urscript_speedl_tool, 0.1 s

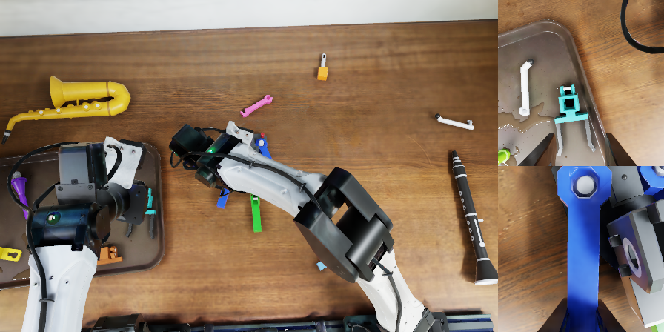R -40 860 317, 10 94 33, 96 0 -29, 16. L -211 717 229, 8 87 48, 98 1 -19, 31. Camera 890, 0 93 36, 100 0 0

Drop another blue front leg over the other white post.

speedl(in_tool([0.000, 0.000, 0.000, 0.00, 0.00, 0.00]), a=5) # right
rq_move(254) # right
speedl(in_tool([0.000, 0.000, 0.000, 0.00, 0.00, 0.00]), a=5) # left
rq_move(168) # left
